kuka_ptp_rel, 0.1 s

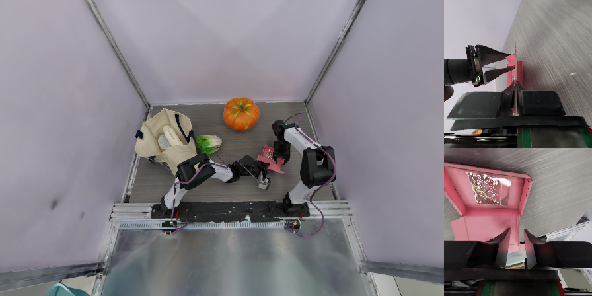R joints 8 96 66 -63 12 23, 245 -291 66, -2 -20 -98, -25 -95 20, 33. L joints -65 123 63 42 16 70, 223 -218 63, 12 -94 -30, -47 21 -86, 1. Camera -170 16 951, 50 2 -87, -1 -100 -3

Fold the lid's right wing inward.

R: PTP_REL {A1 -0.31, A2 -0.07, A3 0.42, A4 -0.20, A5 -0.12, A6 -0.24}
R: GRIP(33.7)
L: GRIP(0.0)
